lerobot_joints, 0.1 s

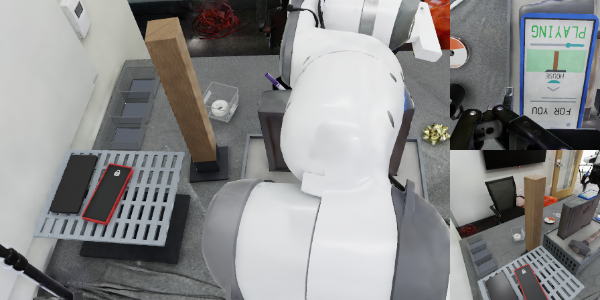R joints 16 11 -27 -100 5 110 -105, 604 -96 363, -1 0 -100, -100 -2 1, 88. Camera -10 4 1066, 55 21 -81, 13 -98 -16
{"j1.pos": 16.1, "j2.pos": 11.1, "j3.pos": -27.2, "j4.pos": -100.0, "j5.pos": 5.1, "j6.pos": 109.8, "j7.pos": -105.2, "grip.pos": 100}

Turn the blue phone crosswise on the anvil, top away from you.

{"j1.pos": 16.0, "j2.pos": 11.5, "j3.pos": -27.3, "j4.pos": -99.8, "j5.pos": 5.3, "j6.pos": 110.0, "j7.pos": -105.4, "grip.pos": 100}
